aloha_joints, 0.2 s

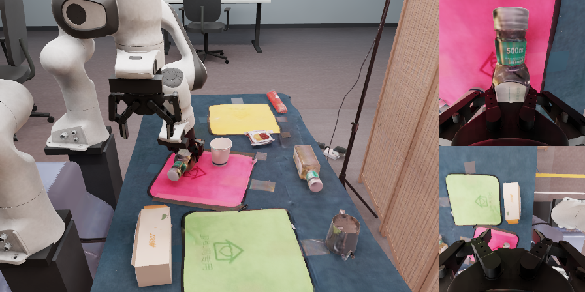R joints 1 -40 -1 -154 -1 112 45, 322 -251 307, -4 0 -100, -100 -1 4, 85. L joints -5 16 -24 -144 45 147 -3, 384 59 45, 8 27 -96, -94 34 2, 51. Camera 447 -876 659, 4 85 -52, 100 -5 0
[-0.089, 0.283, -0.413, -2.513, 0.777, 2.573, -0.059, 0.59, 0.016, -0.698, -0.020, -2.696, -0.011, 1.957, 0.781, 1.00]

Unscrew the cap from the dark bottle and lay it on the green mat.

[0.004, 0.045, -0.489, -2.559, 0.410, 2.524, 0.276, 0.35, 0.023, -0.679, 0.006, -2.676, 0.008, 1.956, 0.836, 0.68]
